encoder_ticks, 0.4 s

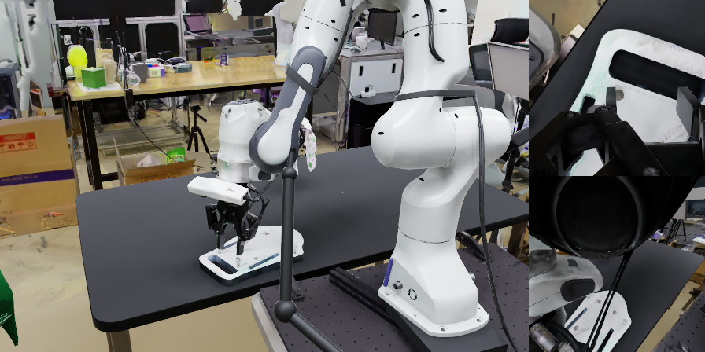R joints -9 22 52 -151 -26 163 112, 249 347 68, -12 12 -99, 73 68 0, 46. Camera -706 570 676, 87 -28 -40, -31 -95 0
1945,2295,2638,332,1752,3908,3324,46

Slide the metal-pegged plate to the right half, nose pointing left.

1918,2284,2659,303,1759,3928,3310,46
